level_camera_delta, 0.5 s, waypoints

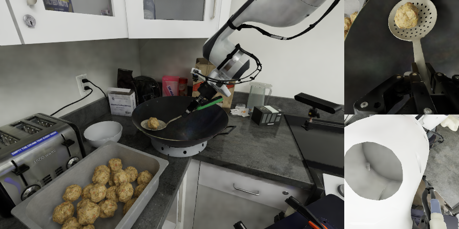R 61 339 660, -66 72 -20, 17 41 90, 17. Camera 492, 0 46 89, 100 -1 0

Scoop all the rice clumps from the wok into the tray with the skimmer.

R492500500499501504483
